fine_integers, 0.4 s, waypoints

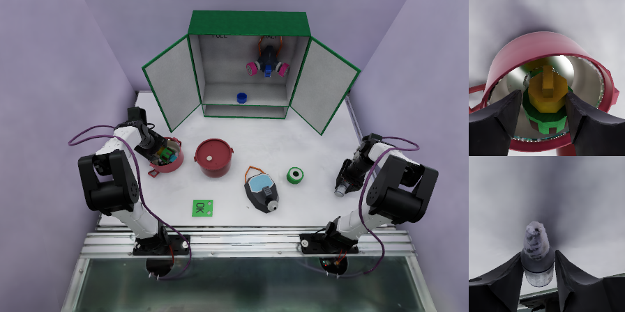R 210 -400 20, -1 1 -100, -55 -84 0, 34. L 366 357 60, 34 12 -93, 80 -56 22, 52. Camera -107 37 850, 49 0 -87, -1 -100 0
20981,-39976,2020,-30085,9014,231,3411,36607,35686,6028,26627,14497,5555,5178

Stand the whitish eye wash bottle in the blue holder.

23470,-34701,9307,-30121,7664,-4398,0,37488,35872,13160,26484,14412,6208,5104
